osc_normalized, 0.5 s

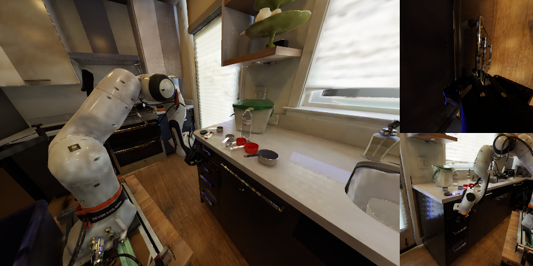R 562 79 -233, 45 -28 -85, -83 21 -51, 16. Camera 54 -466 379, 64 65 -41, 69 -72 -7

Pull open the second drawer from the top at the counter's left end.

[-0.766, 0.195, 0.007, -0.001, 0.003, -0.001, 1.00]
